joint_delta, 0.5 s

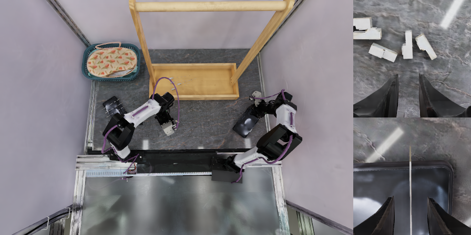R joints -31 112 79 -55 -28 -83, 341 -444 45, 29 40 -87, 81 -59 0, 28. L joints -35 108 72 -65 28 112, 218 88 40, -42 -28 -86, -58 82 1, 17. Camera 47 10 1004, 21 2 -98, 9 -100 0

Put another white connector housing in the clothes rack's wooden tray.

R500512502501500500501 L498513499511495500499
